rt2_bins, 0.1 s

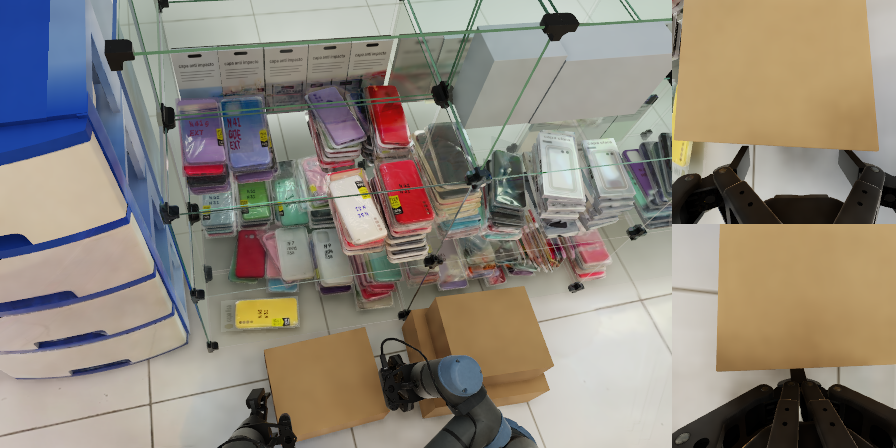R 275 -283 60, 22 29 -93, 97 6 24, 1. L 261 -3 48, 46 -31 -83, -88 -5 -47, 88. Camera 16 5 1319, 49 -18 -86, -20 -98 9

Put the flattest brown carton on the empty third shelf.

0 128 130 128 128 128 128 255 128 127 128 128 128 128 0
